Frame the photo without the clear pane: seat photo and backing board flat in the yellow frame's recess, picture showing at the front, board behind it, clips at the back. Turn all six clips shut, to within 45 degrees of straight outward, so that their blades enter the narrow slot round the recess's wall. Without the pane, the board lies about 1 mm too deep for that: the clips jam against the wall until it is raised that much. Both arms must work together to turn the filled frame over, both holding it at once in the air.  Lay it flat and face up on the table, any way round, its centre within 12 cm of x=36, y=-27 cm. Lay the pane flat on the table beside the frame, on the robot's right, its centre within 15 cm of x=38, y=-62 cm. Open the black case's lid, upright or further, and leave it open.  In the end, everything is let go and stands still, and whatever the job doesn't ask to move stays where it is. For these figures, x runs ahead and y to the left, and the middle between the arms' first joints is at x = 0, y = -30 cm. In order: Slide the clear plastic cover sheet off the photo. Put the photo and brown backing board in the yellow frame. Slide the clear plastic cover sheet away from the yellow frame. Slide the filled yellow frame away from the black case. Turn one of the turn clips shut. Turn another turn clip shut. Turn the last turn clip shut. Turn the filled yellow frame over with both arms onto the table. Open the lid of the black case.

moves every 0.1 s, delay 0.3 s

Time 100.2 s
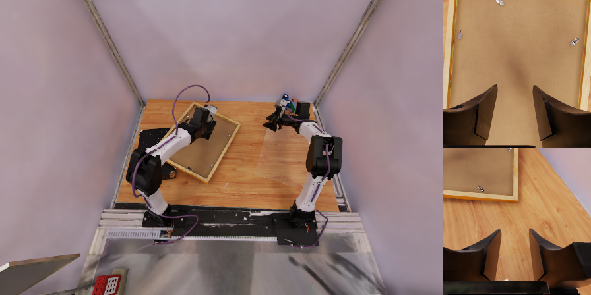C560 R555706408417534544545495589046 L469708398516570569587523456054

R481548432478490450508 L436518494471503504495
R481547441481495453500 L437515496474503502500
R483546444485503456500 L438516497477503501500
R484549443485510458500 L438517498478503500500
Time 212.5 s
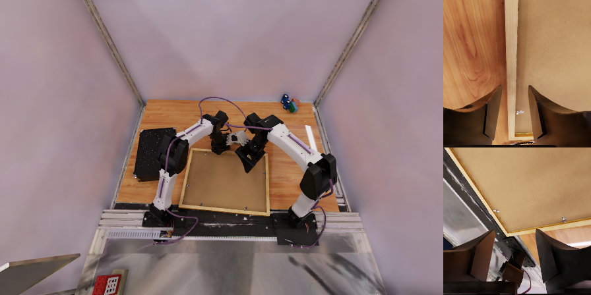C560 R527698343460590484558538572065 L492733379537592488484494401041

R533450555517511525508
R537449553519511524500
R542449549521510522500 L500502501
R545449546523510520500 L500502501
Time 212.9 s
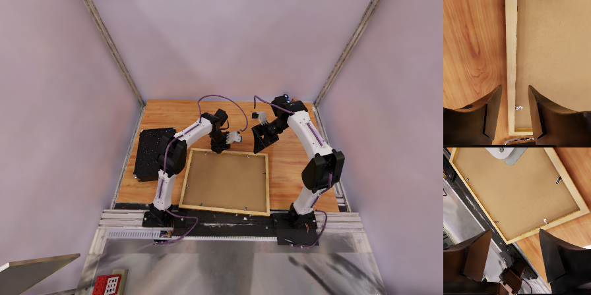C560 R539688361440580498564549559076 L492730379537592489484494401041

R549448540525510517500 L500503501
R552447535526510516500 L500503501
R555446529527510514500 L500503501
R557446526528510512500 L500503501
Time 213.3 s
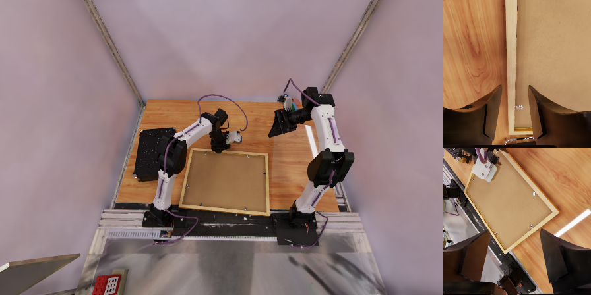C560 R557679375429567519566555550079 L492730379537592489484494401041

R536458517524504508500 L499503501
R514468511520499504500 L499503500
R495476507516494501500 L499503500
R489479507514493499500 L499503500
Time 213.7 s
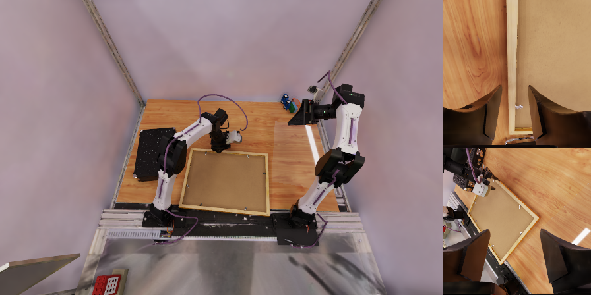C560 R578669382427554542569557545079 L492730379538592489484495401041

R491480507514494498500 L499503500
R492480507514494498500 L499503500
R494483506513495498500 L499503500
R497487505510497498500 L499503500
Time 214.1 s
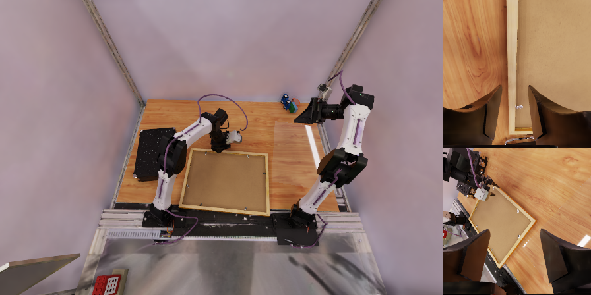C560 R582667383427550546568558545079 L492730379538592489484495401041

R499493503506499499500 L499503500
R501496502503500499500 L499503500
R500497500 L499503500
R500497499 L499502500
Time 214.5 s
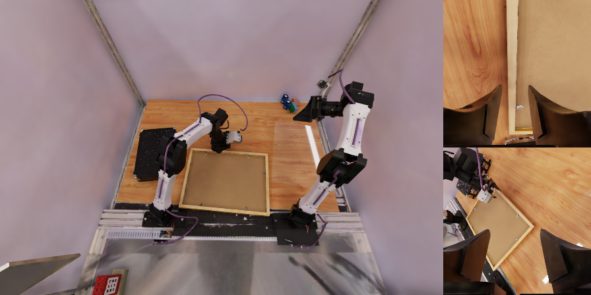C560 R580663384425546547566553554079 L492730379538592489484495401041

R500498499
R500498498
R500498498
R500498498
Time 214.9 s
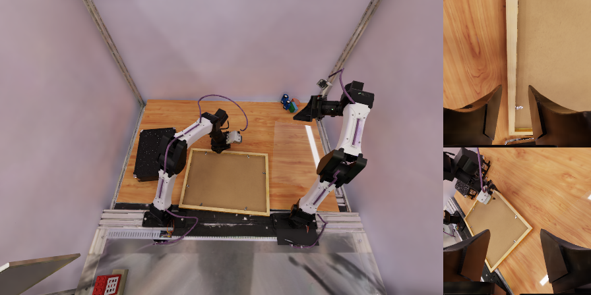C560 R580663385425545548566551555079 L492730379537592489484494401041

R500498498
R500498498
hold
hold
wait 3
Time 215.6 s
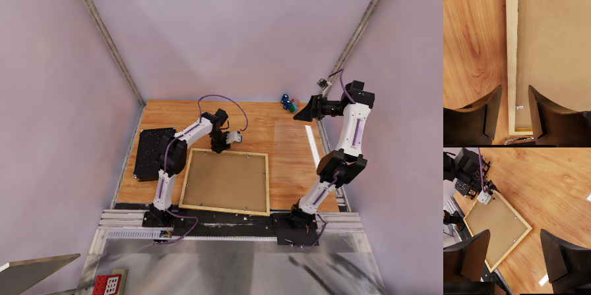C560 R580662384425545548566550556079 L492730379537592489484494401041

R500502500 L500504501
L501508503
L501511505500501500500
L501514506
L502514506
L503511506502502498500
L503510504502502498500
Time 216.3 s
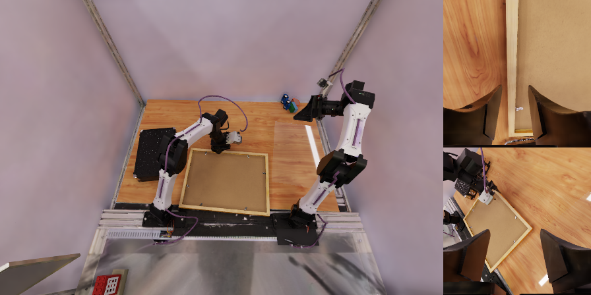C560 R580662384425545548566550556079 L491732379536592488485493401041

L502509502
L501512500
L501513499
L502514499
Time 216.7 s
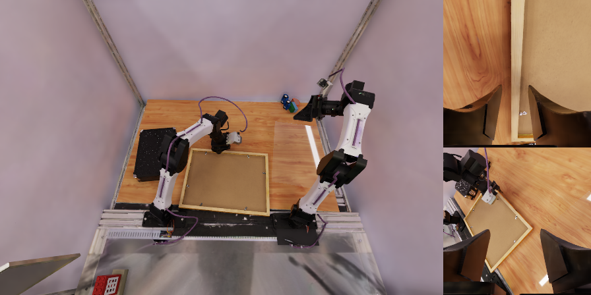C560 R580662384425545548566550555079 L492734381537592488484494401041

L502513499
L502509499
L502507499
L501506498
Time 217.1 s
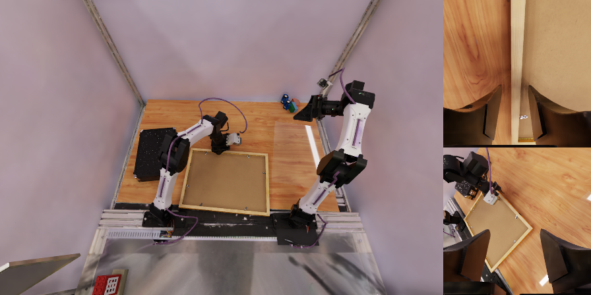C560 R580662384425545548566551555079 L492737381537592488484494401041

L501506498
L501506498
L501506498
L501506498
L501506498
L501506498
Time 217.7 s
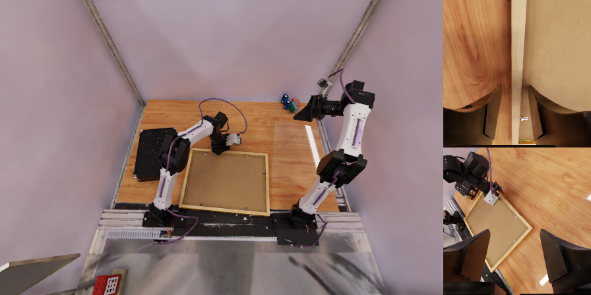C560 R580662384425545548566550555079 L492738381537592489484494401041

L501506499
L501506499
L501506498
L501506498
L501504498
L501501498
L501501498500501500460
L501501499500501500460
L501501500501501500471
L502502501501501500487
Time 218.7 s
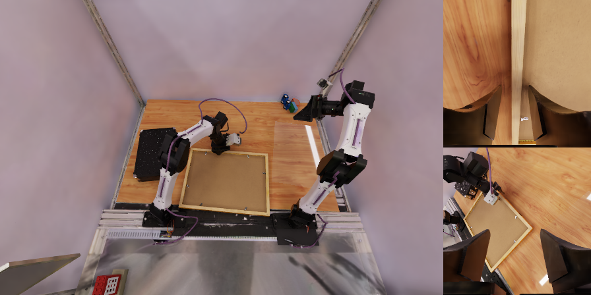C560 R580662384425546548566550555079 L492738381537592488484494401036

L502502501501501500487
L502502501501501500487
L502501507
L501501513
L502500521
L502499528
L501498530502499500490
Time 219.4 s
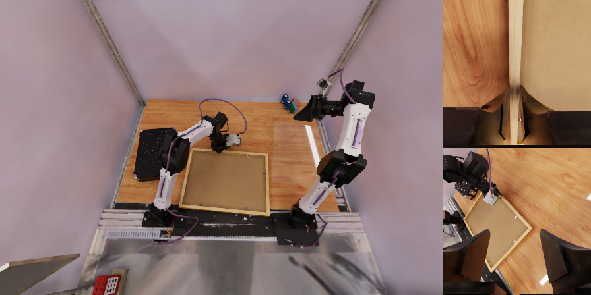C560 R580662384425546548566550555079 L492738381537592488484493402015

L498497528
L496493521502498500490
L497489518503498500490
L497481514506497500490
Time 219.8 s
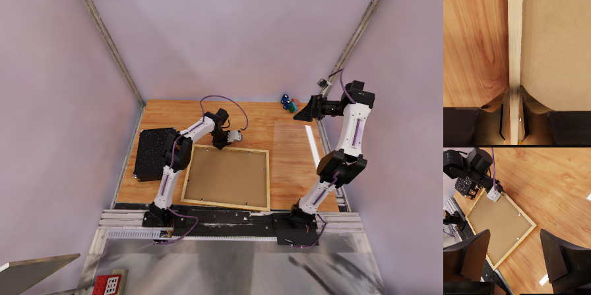C560 R580662384425546548566550555079 L494738387538592489483495402015

L497473513508497500490
L498463511512497500490
L499453510515498499490
L501441506519498498490
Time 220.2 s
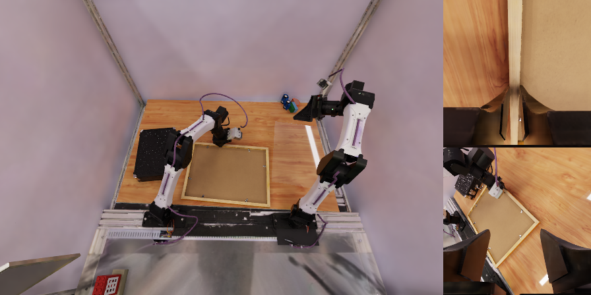C560 R580662384425546548566551555079 L494738391538592490483496402015

L502428506523499498490
R485500499500495500500 L505422503525500497490
R470500498500491500500 L506422501526500497490
R467500498500490500500 L504435500521500497490
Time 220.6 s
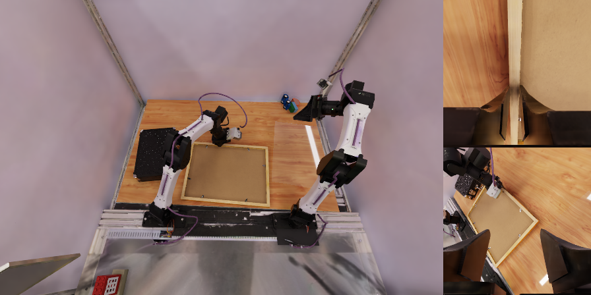C560 R580662384425546548566551555079 L492734391538592494484501401015

R463500496501489500500 L503439499521500497490
R464500495501489500500 L504439497521500497490
R470500496501491500500 L503444497519500497490
R466497494502489500500 L506438496521501496490
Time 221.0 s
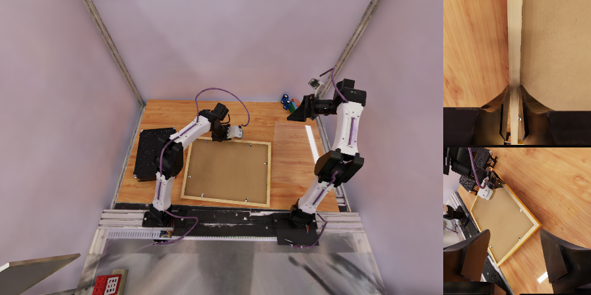C560 R572662384422546542562551560079 L494721390539592509482517403015

R464497492502489500500 L506437496522502495490
R469497493502490500500 L504443497520502495490
R466497491502489500500 L506440496521503495490
R465497489502489500500 L507438496522503495490
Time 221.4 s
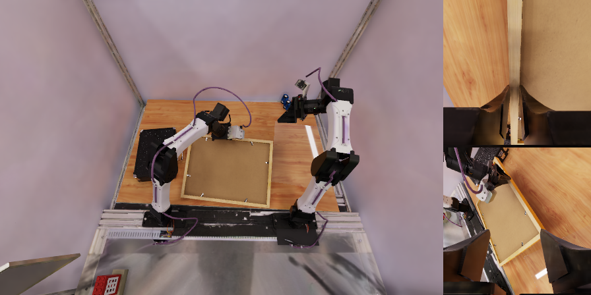C560 R560663382417546531554552567079 L494711388540590520481529406015

R471497491502490500500 L506443498521503495490
R467497488502489500500 L507439496523504494490
R467497486502489500500 L507436494524505494490
R472497488502490500500 L506440496523505494490
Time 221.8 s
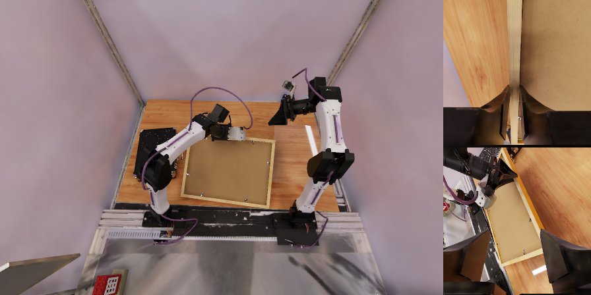C560 R549663379414546521545552573079 L495703385541586529480540411014

R468497485502489500500 L508438495525506493490
R470497484502489500500 L507439495525506493490
R473497486503490501500 L506443496524505493490
R482497492503494501500 L508440496525506493490
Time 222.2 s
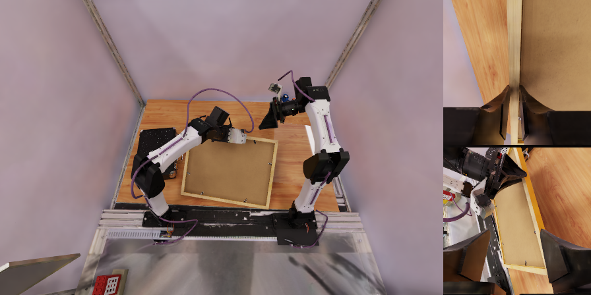C560 R538663374412546510536552577079 L496695382545581537477551417014

R494497498503497501500 L507441497525506493490
R500497502 L506444498524505493490
R501496503 L506446499523505493490
R501496503 L505449500522504493490
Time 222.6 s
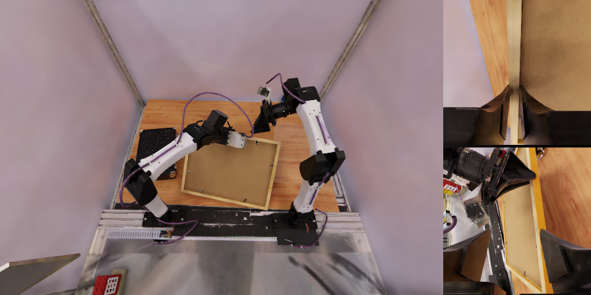C560 R529663369411546501528553580079 L497688378549575544475561424015

R501496503 L505451501521503493490
R501496503 L504452501521503493490
R500496502 L504455503519502494490
R500496502 L504456503518502494490
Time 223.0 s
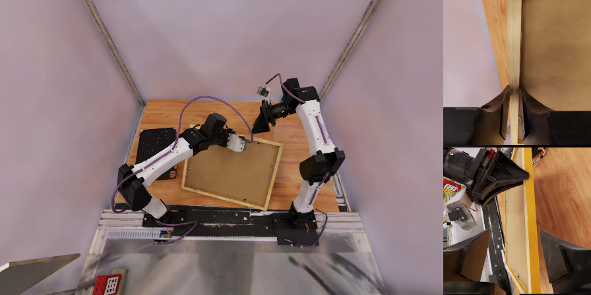C560 R529663369411546500527552581079 L499683376553569549474568432015

R500497502 L503455503518502493490
R500498502 L502456502518501493490
L501456502518501493490
L502457503517501494490
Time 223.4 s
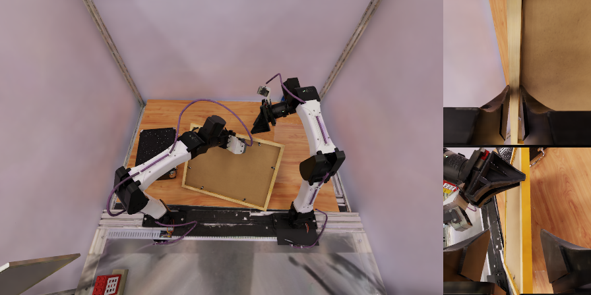C560 R529662370411546501527551582079 L500681375555566551473572436015

L502459505516501494490
L501460505515500494490
L500461505514500494490
L500461505513500495490
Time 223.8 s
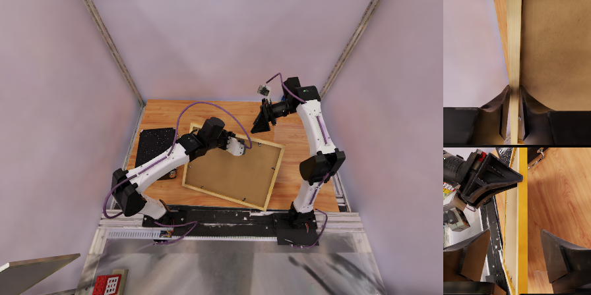C560 R529661370411546501527550582079 L500679374556563553473575440015

L500462505513500495490
L500464505512499495490
L498469505510498495490
L499477504506498495490
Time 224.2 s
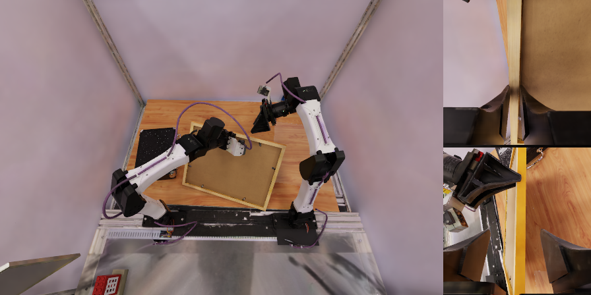C560 R529662370411546501527550582079 L500678374557561554473577442015

L501486503503498496490
L503492502500499496490
L503495501499500497490
L503495500499500497490
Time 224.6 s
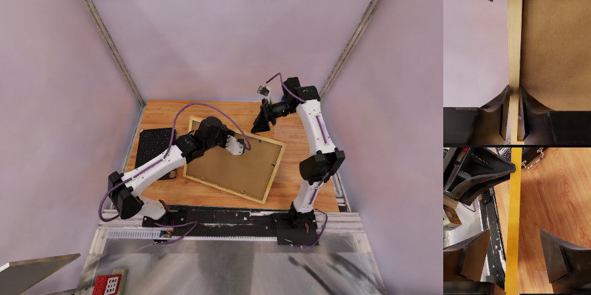C560 R529662370411545501527550582079 L499671376558555560474583450015

L503496500499500497490
L503497499499500497490
L504499499498501497490
L504499499498501497490
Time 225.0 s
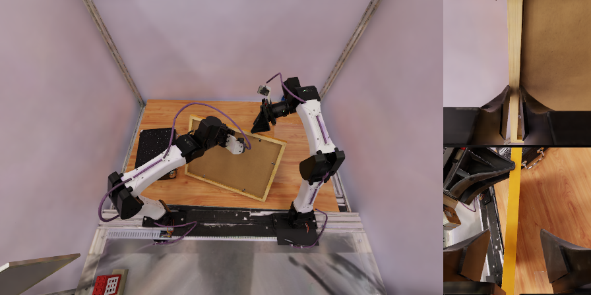C560 R529662370411545501527550582079 L499670376558554561475583451015

L504500499498501497490
L503501499
L503502499
L503502499
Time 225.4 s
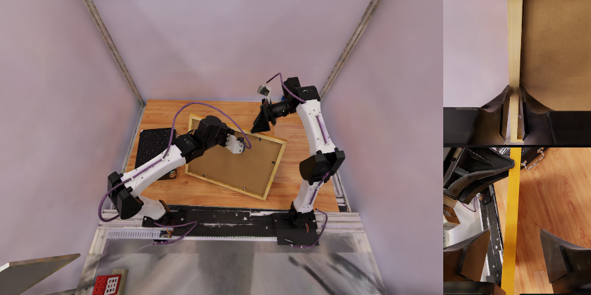C560 R529662370411545501527550582079 L499669376558553562476584451014

L502502499
L502502499
L501502500
L501502500
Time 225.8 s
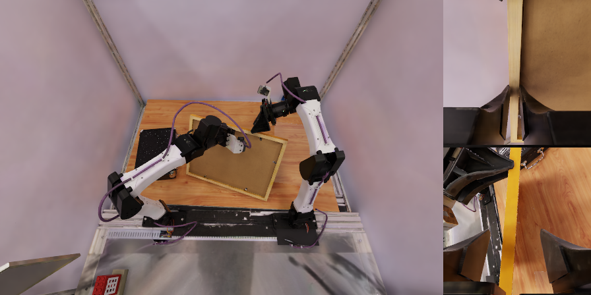C560 R529662370411545501527550582079 L500669376559553561477584450014

L501502500
L501501500
L501501500
hold
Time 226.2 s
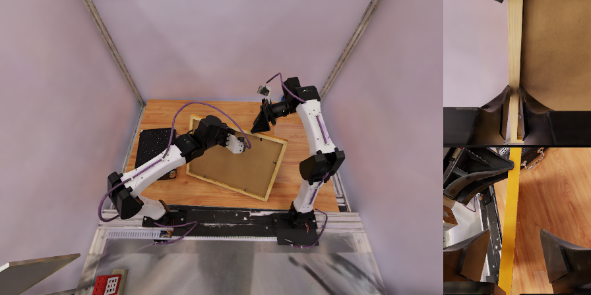C560 R529662370411545501527550582079 L500669376559553561477583450014

hold
hold
R493505499500501500483
R486510498500500500483
R481514497500500500470
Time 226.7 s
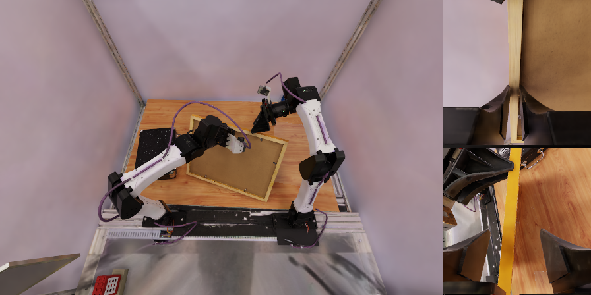C560 R529662370411545501527550582079 L500669376560553560477583450014

R480510496502500500481
R481504497505500500487
R488500500506501499500
R491501501506502499500
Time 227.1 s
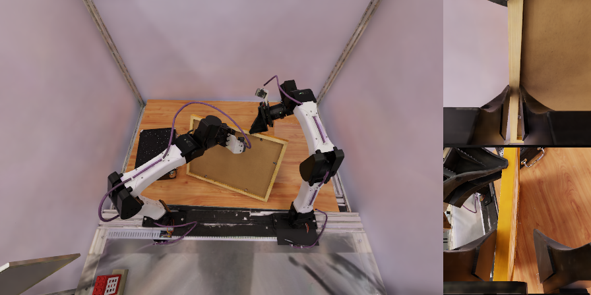C560 R527666370411545499527555579052 L500669376560553560477583450014

R492503501505502498500
R491505498504501497500
R490504499504501497500
R491505499504501497500
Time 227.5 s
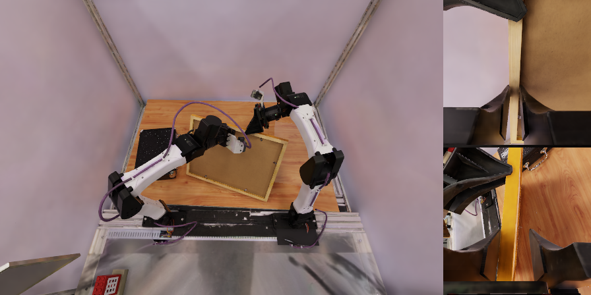C560 R523667370410543500526554580045 L500670376559553560477583450014

R493505499504502497500
R496503499504502497460
R498500499505502497460
R499500500505501497468
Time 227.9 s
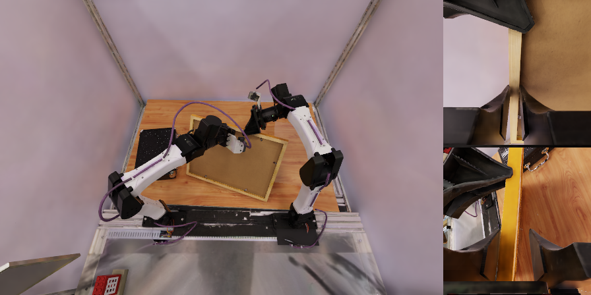C560 R520669369410543499525554580045 L500670376559553560477583450014

R500501501504501497480 L499498499
R500501501504501498480 L499498499
R500501501504501498480
R500501501504501498490
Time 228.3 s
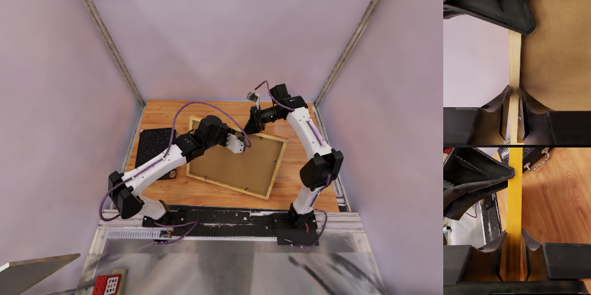C560 R519669369410544499526554580020 L500670376559553561478583449014

hold
hold
hold
hold
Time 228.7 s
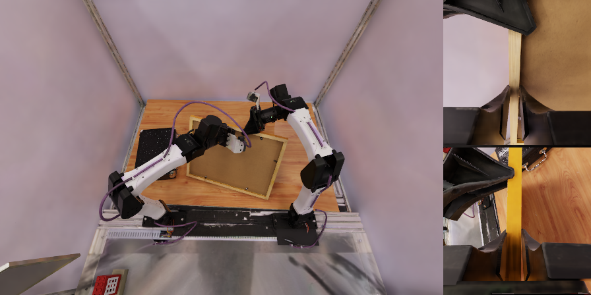C560 R519669369411545501527552581020 L500670376559553560478583449014

hold
hold
hold
hold
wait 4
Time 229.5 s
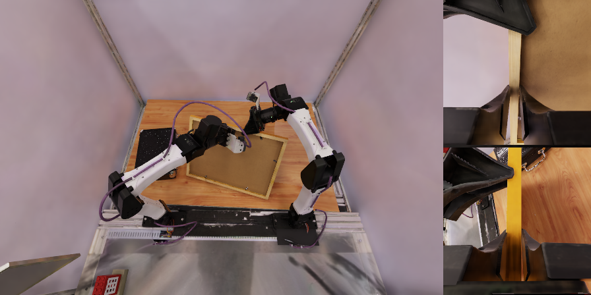C560 R519669369411545502528551581020 L500670376559553561477583449014

hold
R499488501502500499490 L499487499503500500490
R498475501505500498490 L498473499505500499490
R497464502508500497490 L497463500509500498490
R497461503509500497490 L496459500510500497490
R496472503509499497490 L495471500510499497490
R497482504508499497490 L496481501509499497490
R498489506509499496490 L497488502511498497490
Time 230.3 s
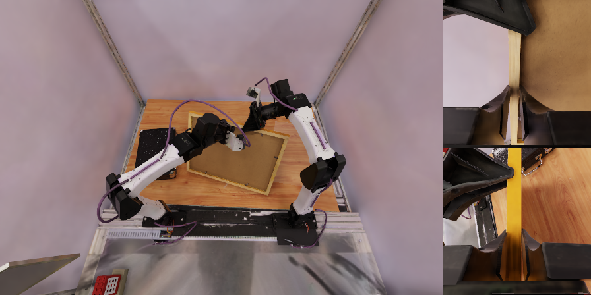C560 R518661369412547506529544585020 L500662377561547564478587456014

R498491508511499495490 L498491504512498497490
R498493510513498495490 L497493505514497496490
R498493512514498495490 L497493507515497496490
R498496513515498494490 L498495508516496496490
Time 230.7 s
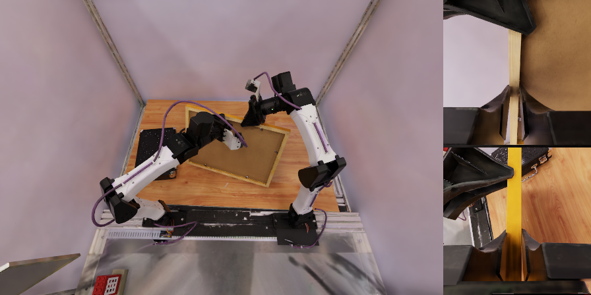C560 R517653369413548511530533590020 L498654377563538568481592466014

R498496515515498494490 L497496509517496496490
R497498517516498495490 L497498511517496496490
R497500519517498495490 L496500512518495496490
R495502523518497495490 L495502516518494496490
